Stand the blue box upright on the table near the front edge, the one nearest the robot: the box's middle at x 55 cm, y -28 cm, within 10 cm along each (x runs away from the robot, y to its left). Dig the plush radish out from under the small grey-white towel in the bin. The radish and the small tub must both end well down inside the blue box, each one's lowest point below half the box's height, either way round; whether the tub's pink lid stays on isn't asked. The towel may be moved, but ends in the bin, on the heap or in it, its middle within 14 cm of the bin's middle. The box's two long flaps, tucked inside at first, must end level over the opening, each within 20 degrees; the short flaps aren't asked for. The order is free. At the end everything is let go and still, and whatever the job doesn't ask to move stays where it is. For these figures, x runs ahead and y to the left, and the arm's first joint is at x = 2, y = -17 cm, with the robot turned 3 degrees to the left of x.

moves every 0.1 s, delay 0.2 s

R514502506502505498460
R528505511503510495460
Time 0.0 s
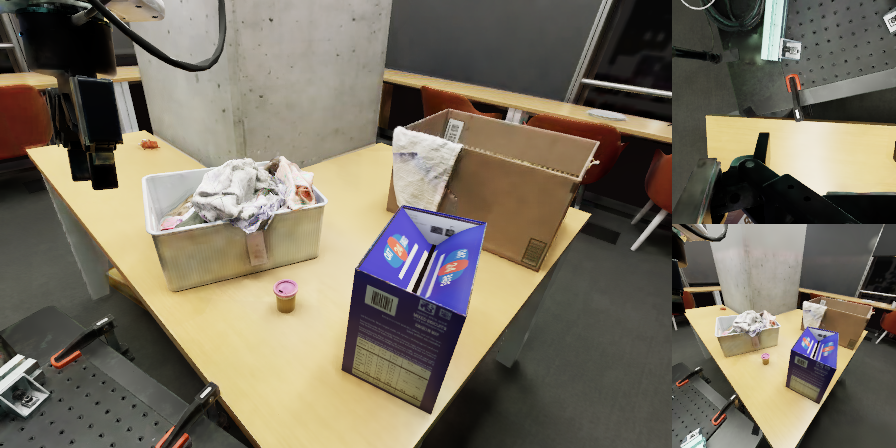C531 R436548340505596471430524567089e372459259

R541507517504514493460
R549508520504516492460
R552507522505517492460
R553506524505518492460
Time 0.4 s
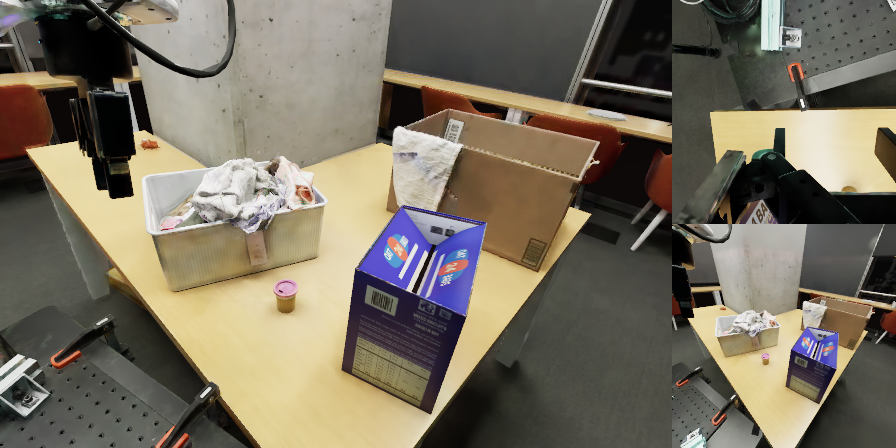C531 R442550342507596474437524574063e373458261

R553506524505518492460
R553506524504518492461
R553506524504517492471
R554506524504517492480
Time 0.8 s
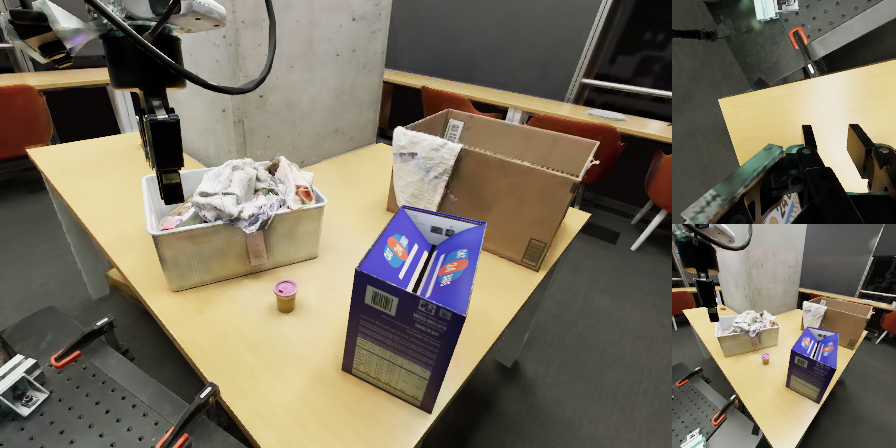C531 R456552347510597478452524585025e379456269

R554506524505517491489
R554506524505518491500
R554506524505518491500
R554506524505518492500
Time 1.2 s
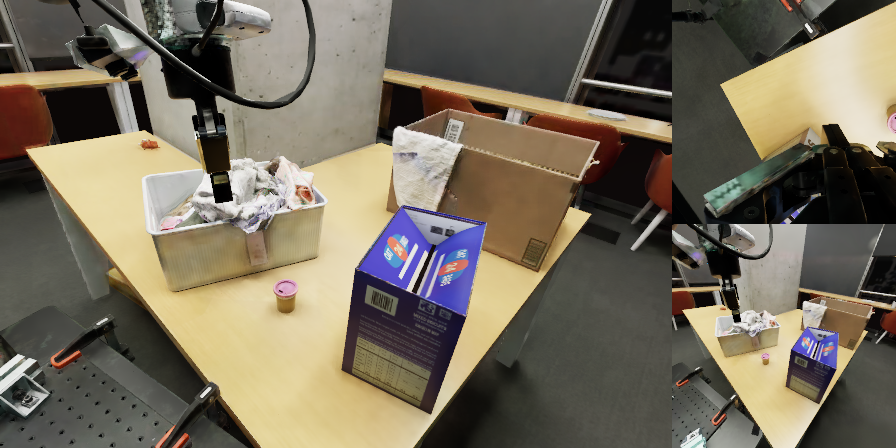C531 R469555353514597480469523592000e386456277

R555506524505517492500
R555506524505517491500
R555506524505517491500
R555506524505517491500
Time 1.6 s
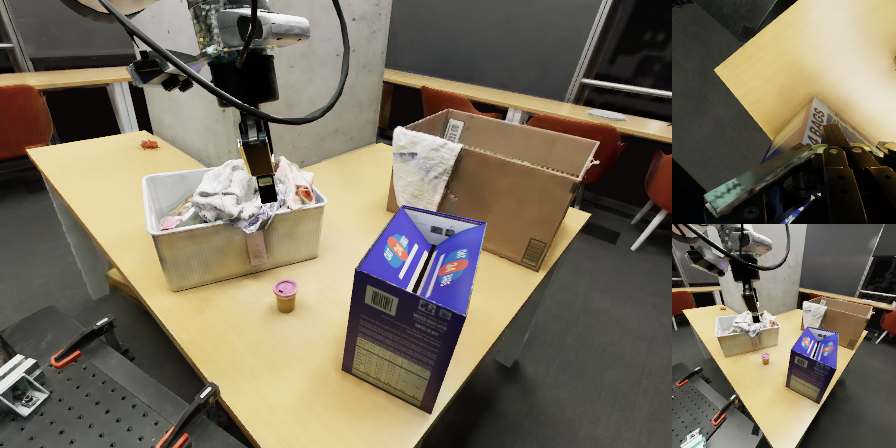C531 R483557358519597482487520597000e394457284

R555506524505518491500
R556507524505518491500
R556507524505517491500
R556507524505517491500
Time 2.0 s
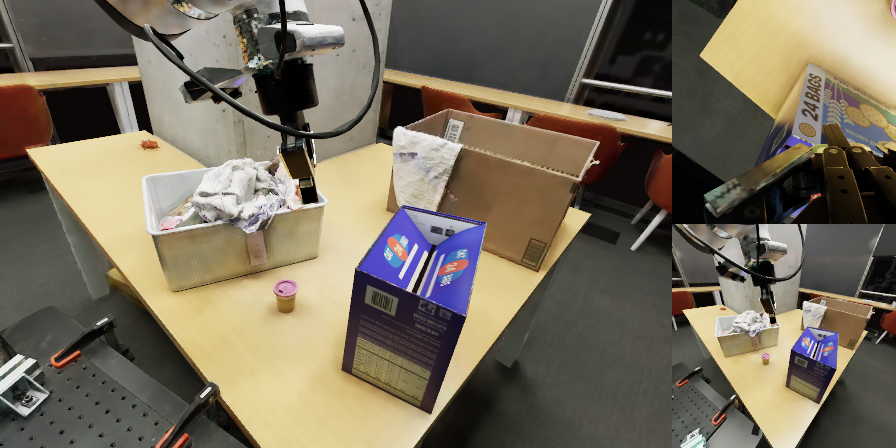C531 R497559364524596483505516599000e403460291

R556507524505517491500
R553506523505516492500
R542504519504512493500
R538503518504511494500
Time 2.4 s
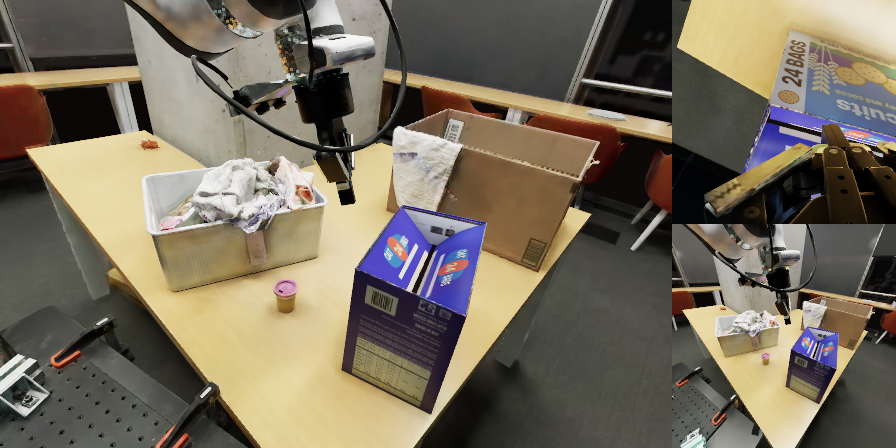C531 R510562369529594483523510597000e412464297

R533501516503510494500
R531500514503509494500
R528500513502507495500
R524500511502506496500
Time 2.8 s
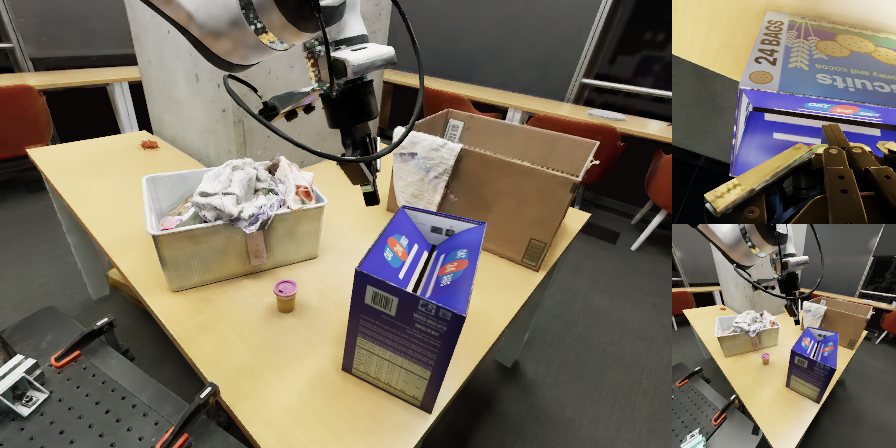C531 R519563373531594483534505594000e418468302

R521499510502505496500
R519499509501505496500
R517498509501504496500
R517498509501504496500
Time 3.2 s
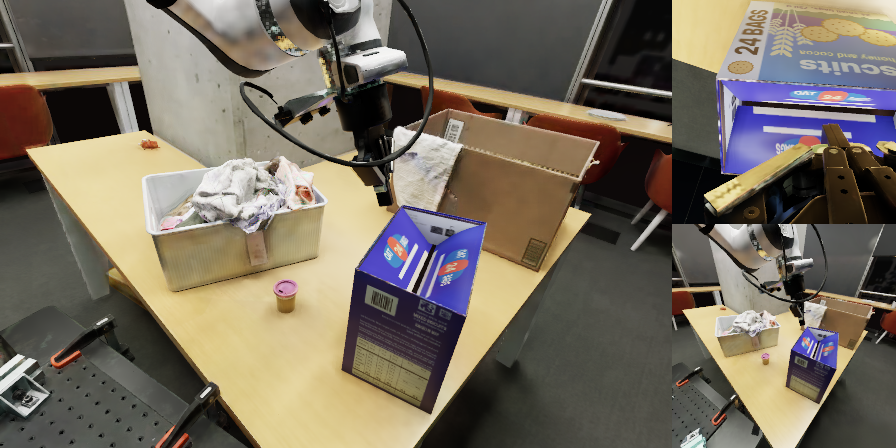C531 R524564375532593483539503592000e421470305

R516499508501504496500
R514498506501503497500
R511498505500502497500
R509497504
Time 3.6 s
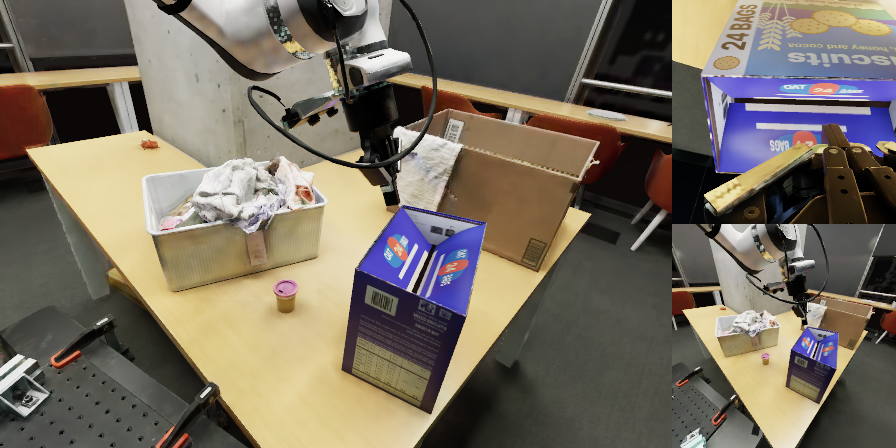C531 R527565376534593483542501591000e422472306

R507497504
R507497503
R506497503
R506497502
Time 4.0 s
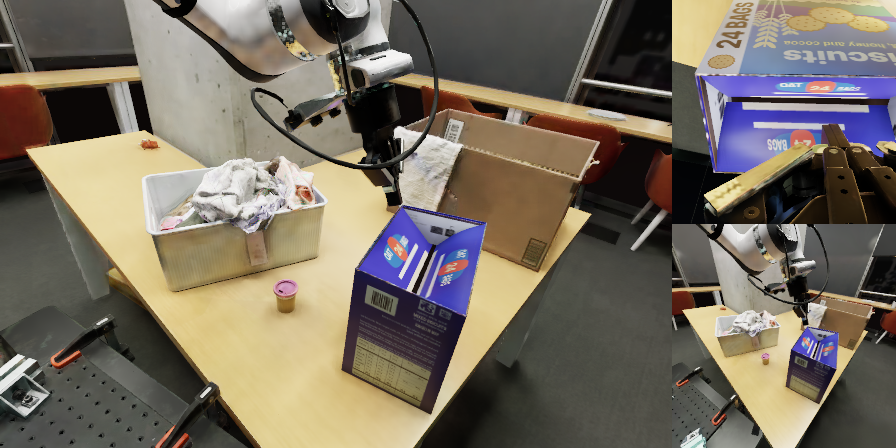C531 R528565377534592483543501590000e423472307

R504498502
R502499501
hold
hold
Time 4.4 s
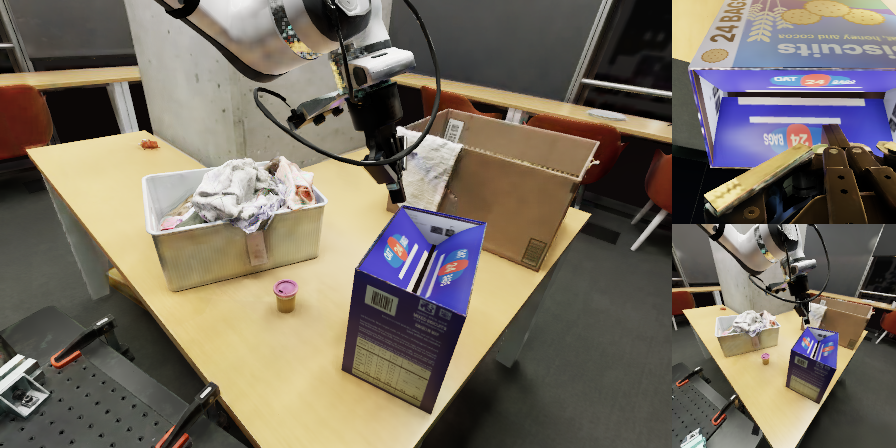C531 R530564378536592483544500590000e423473308

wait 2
R503514496501500502500
R507528493502500504500
R510538491503500505500
R512546491504500507500
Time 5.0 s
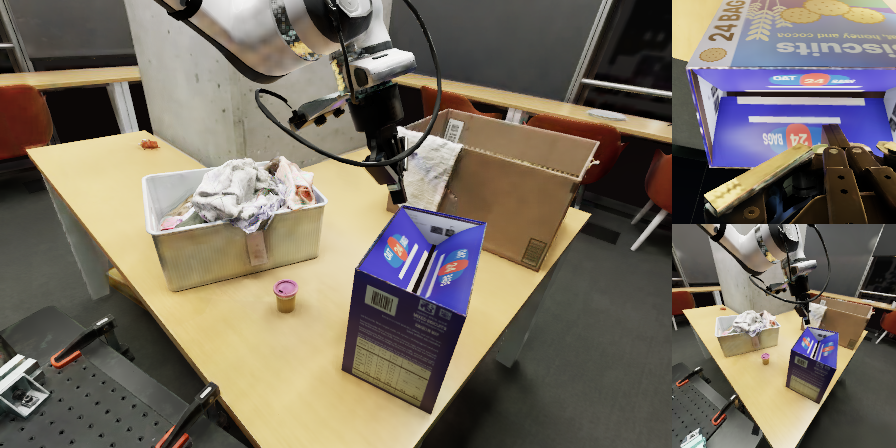C531 R530565377535592482544500590000e424474308

R512549490505499508500
R511545492505498508500
R511544493505498507500
R510543495505498506500
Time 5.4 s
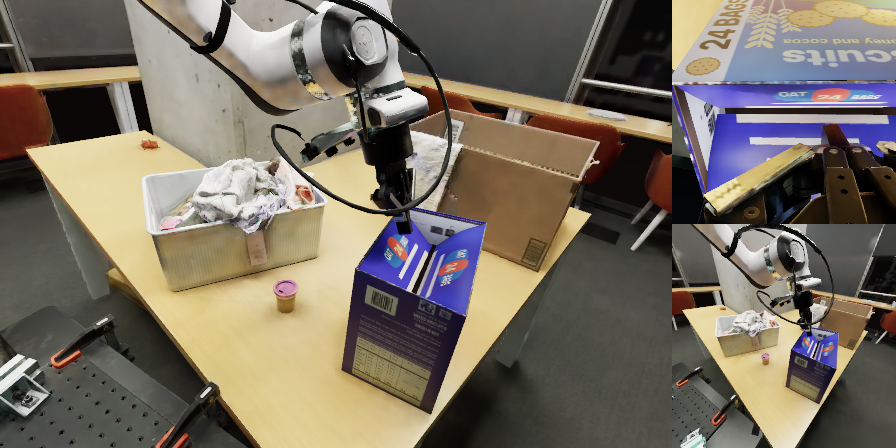C531 R534578374531593483546501589000e429478309

R510540497505498505500
R507529500504497504500
R507525501504497503500
R506521502504498503500
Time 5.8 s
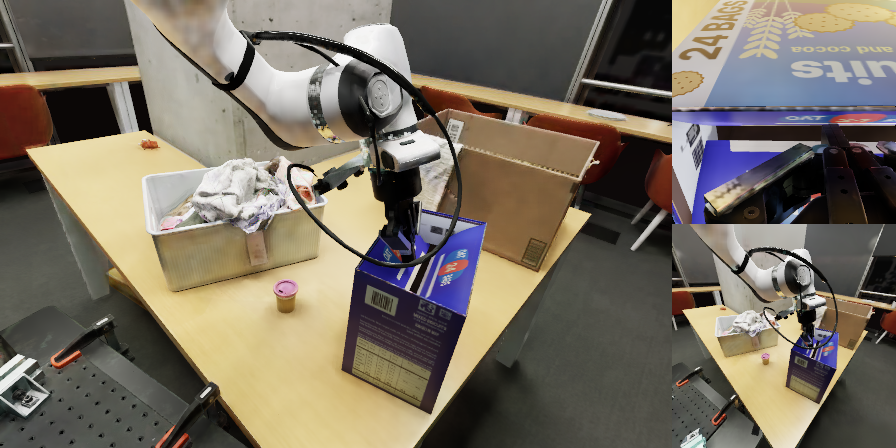C531 R537591370527595484545502589000e434482310

R505519502503498503500
R505518502503498502500
R504516502503498502500
R504513502503498502500
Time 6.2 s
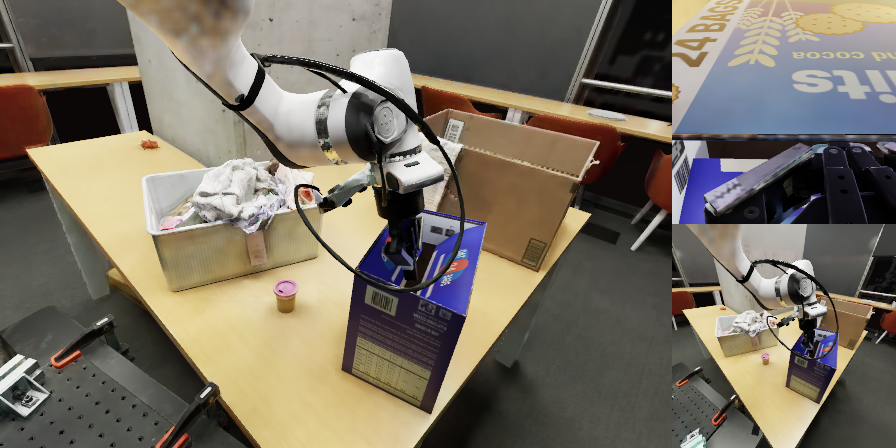C531 R539597370526595485545502589000e437485311

R504511502503498502500
R504510502503498502500
R504510502503498502500
R503509502503498502500
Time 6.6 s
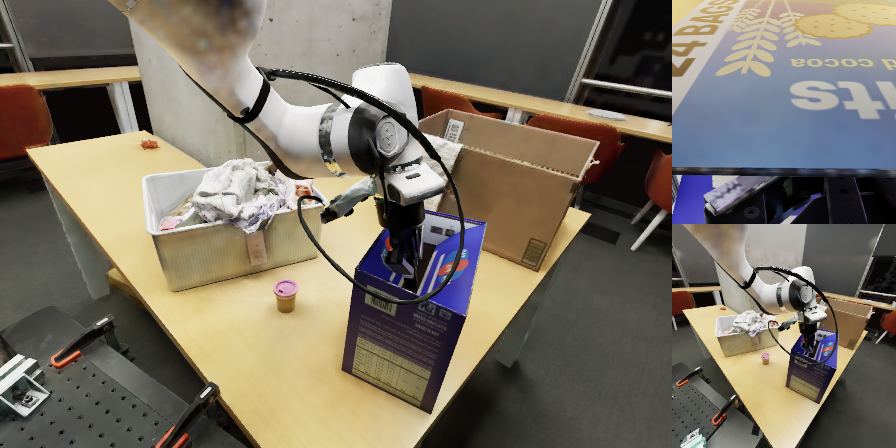C531 R539601370526595485545502589000e438487312

R503507502503498502500
R502504502503498502500
R502502502503498502500
R501501502503498502500
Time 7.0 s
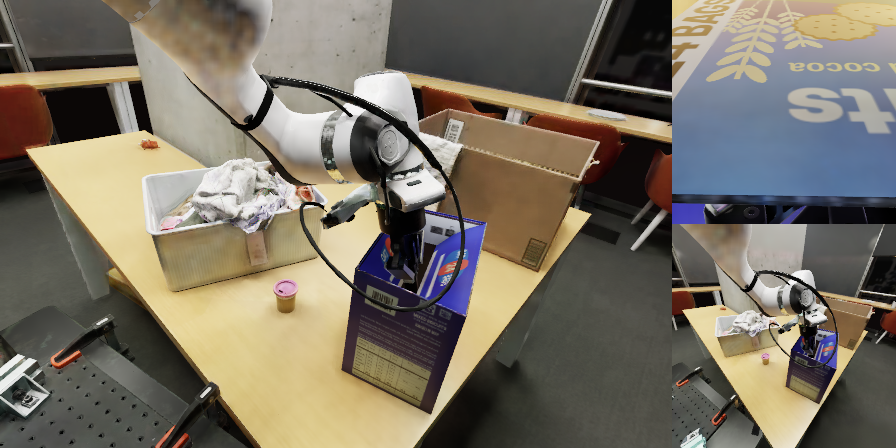C531 R540603369526595485545502589000e439489313

R501501502503499502500
R501501502503499502500
R500501502503499501500
hold
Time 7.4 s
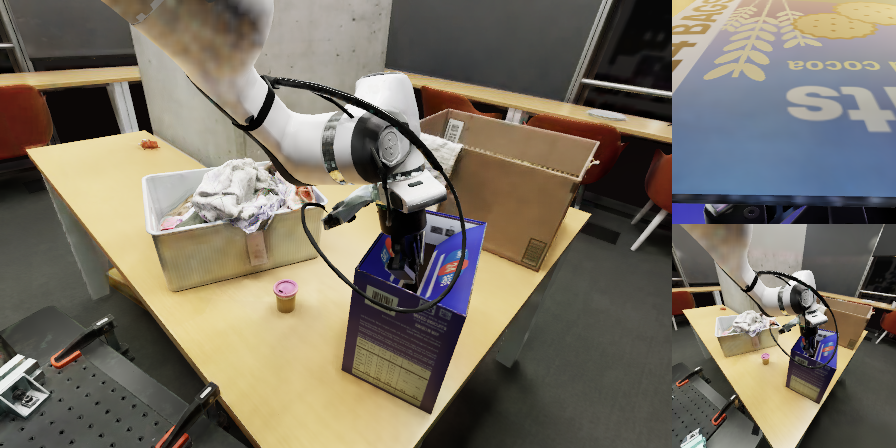C531 R540604370526596486545501590000e439489313

R499501501
R497501501
R497501501
R497500501
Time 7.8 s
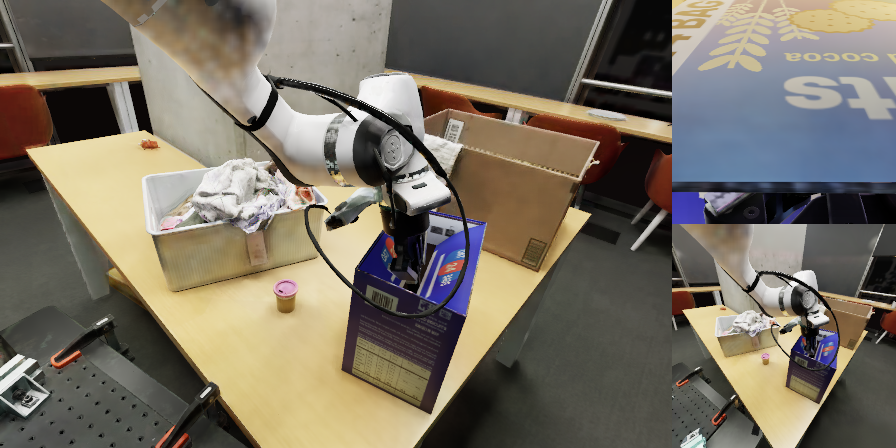C531 R541604370525596488544500590000e440489312

R497500500
R498500499
R498500499
R498500498
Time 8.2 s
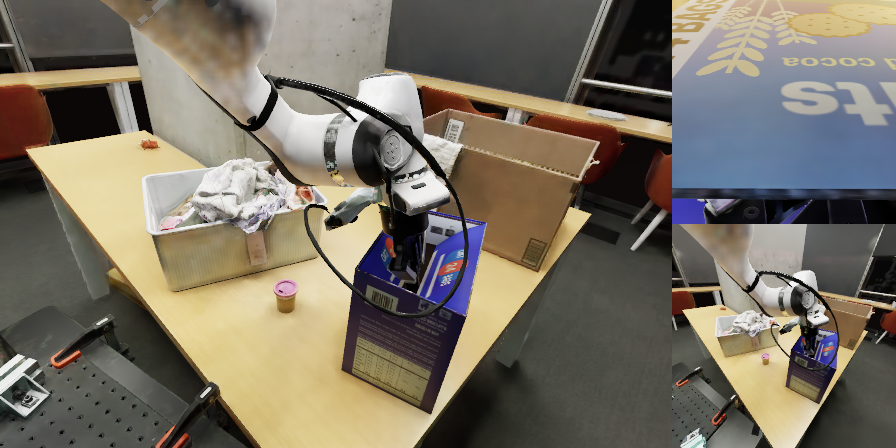C531 R541604370525596488544500590000e440489312

R498500499
R499499499
R499499499
R499498499
R499498499
R499498499
R499498499
R499498499
R499498499
R504499497496500493500
R508499495493500486500
R511499494493500486500
R510498495495500490500
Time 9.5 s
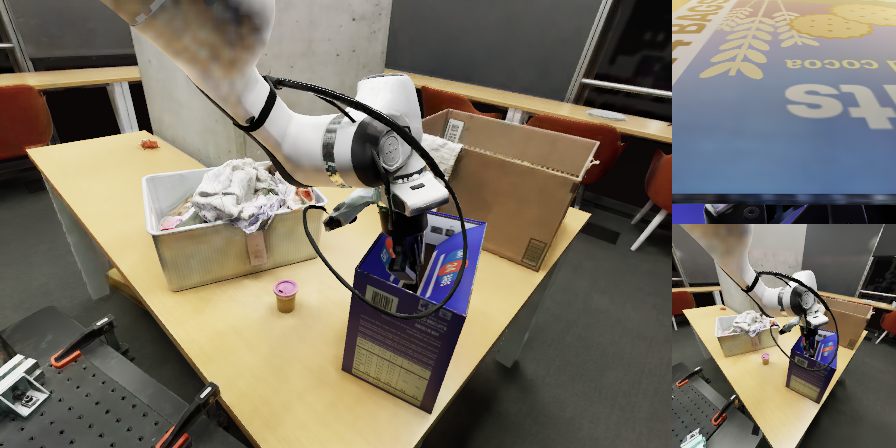C531 R541604370527595488543499590000e439489312

R507490496497500494500
R506482496497501496500
R503473498497501496500
R500467499496500495500
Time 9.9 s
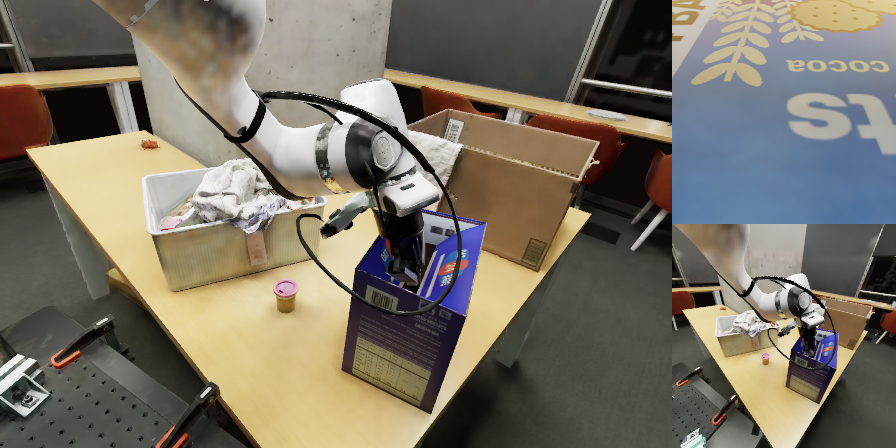C531 R543604369534593485543499590000e437488314

R499459497494500493500
R499452495493501492500
R506446490492502490500
R513444486491502488500
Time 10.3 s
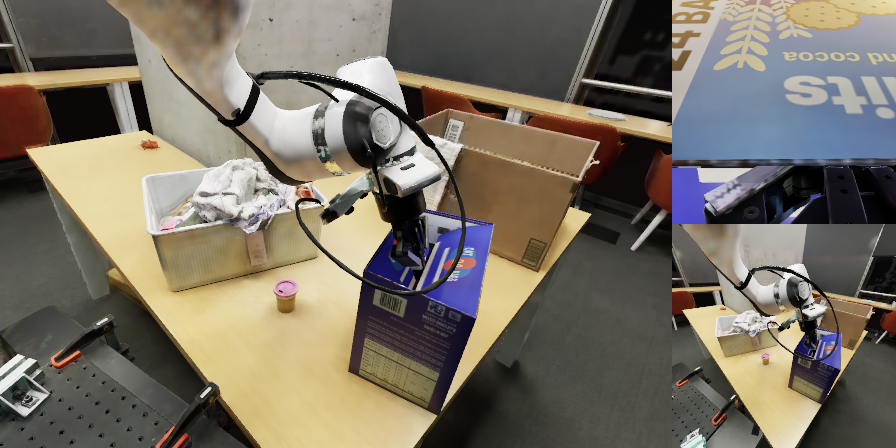C531 R543595371538591485542497591000e435485313

R522450481494502494500
R528457479497502501500
R540458476503500507500
R551455475508497511500
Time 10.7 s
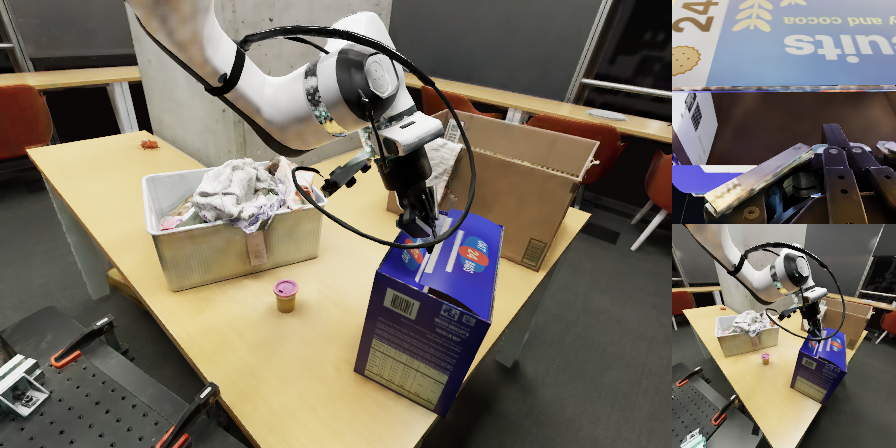C531 R546580368544588481543498590000e430480311

R554462477511496510500
R552471481512495508500
R543484488509496507500
R542500493508496506500
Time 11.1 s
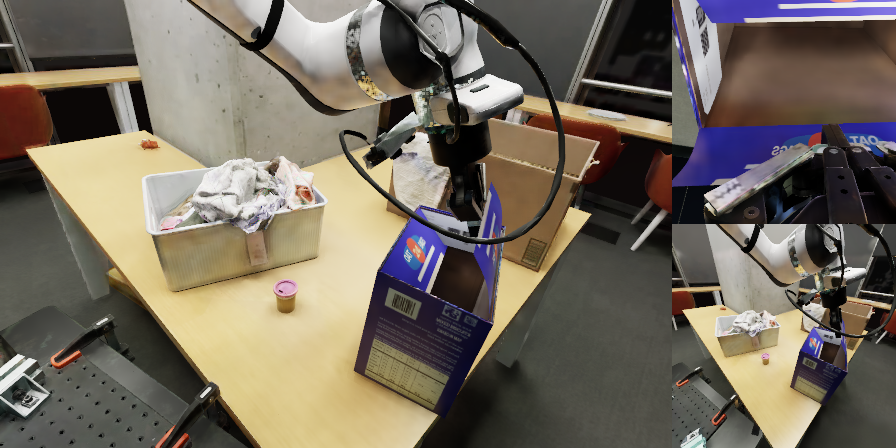C531 R558566359537592491543492590000e434479305

R544511494508496506500
R541515496507496505500
R539526495506496503500
R536534496505497502500
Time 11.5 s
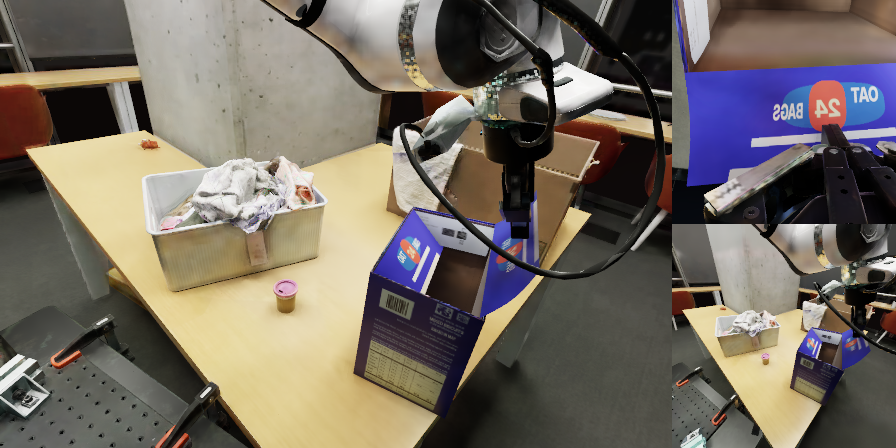C531 R569563353533594502541484590000e441483300

R529532500504497501500
R523523504503498500500
R517513507
R498489515501498500540
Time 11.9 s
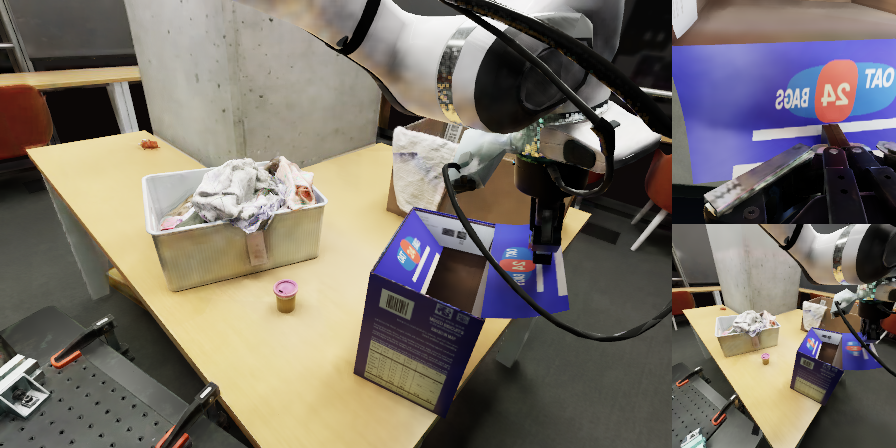C531 R576571350530595507540481590000e447489299

R482469522501498500540
R468467524501500501540
R456471522501503504540
R450482516500506506540
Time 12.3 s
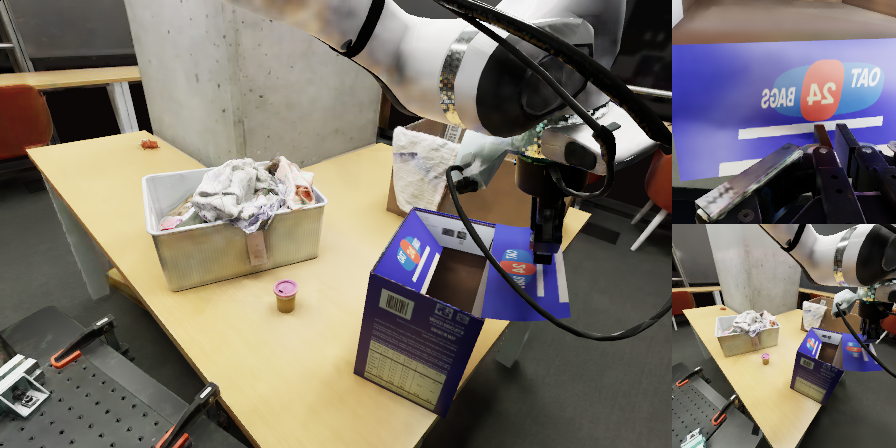C531 R576568353531594509538478590016e447489299

R447495512500508508540
R446504510501510510540
R446509510501511511539
R457508506501509509531
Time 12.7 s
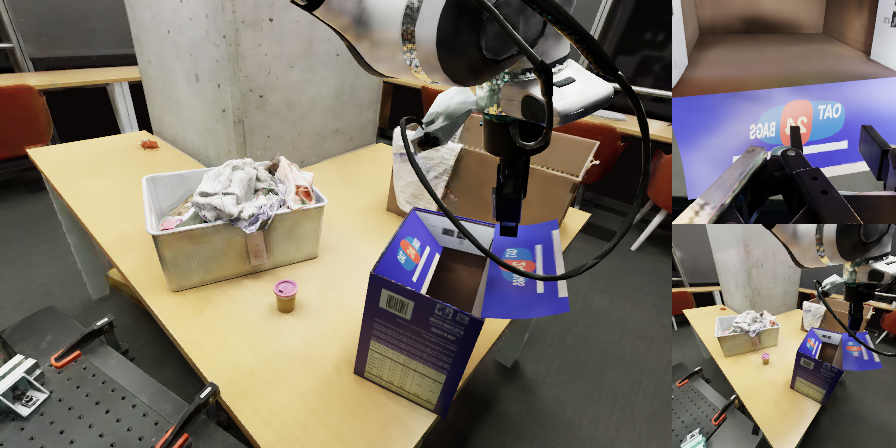C531 R564562360529595510543478588051e440482299

R457508506501510508522
R455508507501511509513
R450508510502511509500
R459506508501509508500
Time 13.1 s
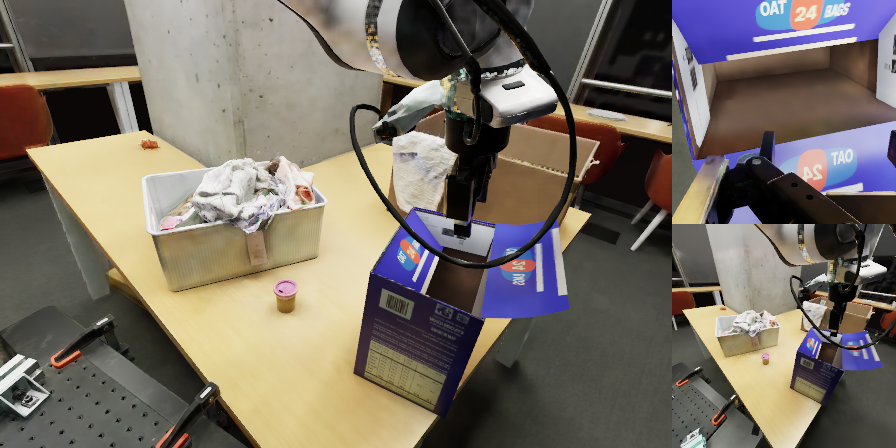C531 R552564364522597511552479583085e435477299

R458505508501509508500
R457506508501510509500
R452507510502511509500
R461505508501509508500
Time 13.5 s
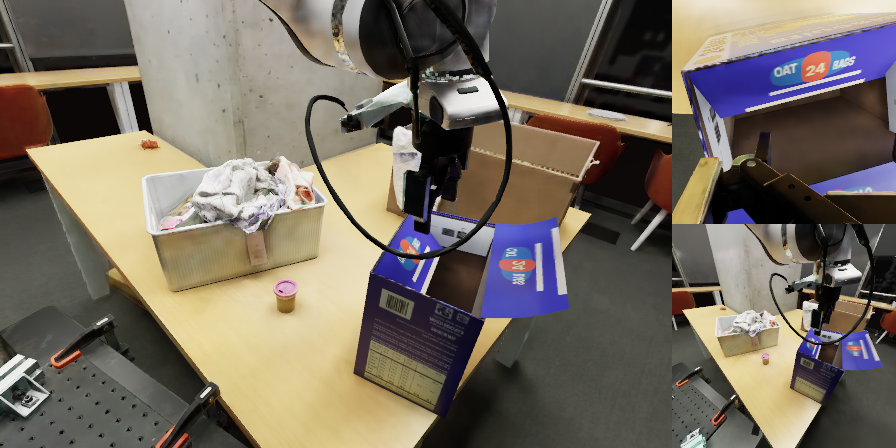C531 R540566367516598512560481578087e430473299

R459505509501510508500
R458505509501511508500
R453506511502511509500
R462504508501509508500
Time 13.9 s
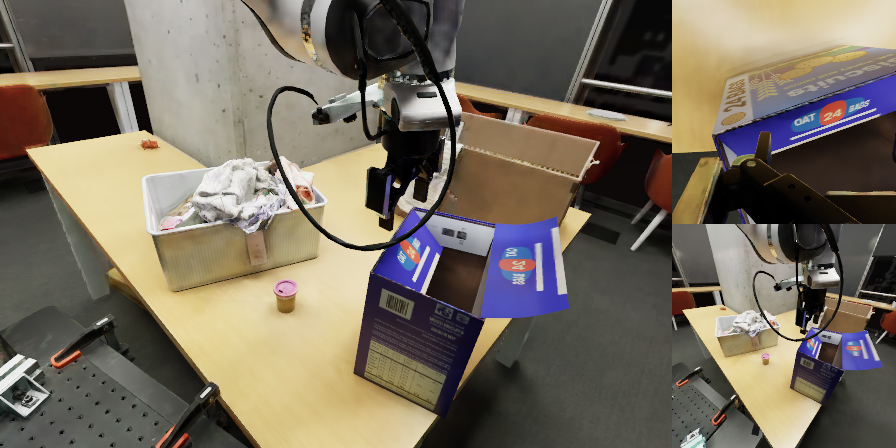C531 R529568371510599514568483572087e426471298

R461504509501509508500
R459504510501510508500
R454506512502511509500
R462504509501509507500
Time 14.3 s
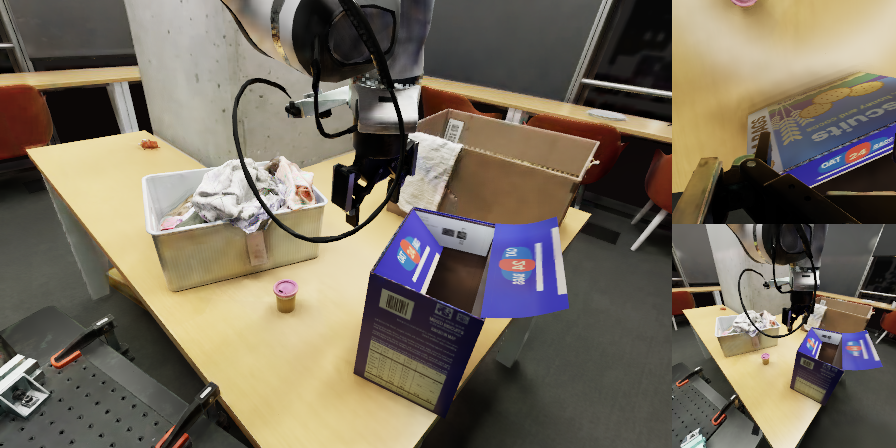C531 R518570375504599516575487565087e422468298

R462504510502510507500
R461504511502511507500
R457505513503512508500
R466504511502509506500
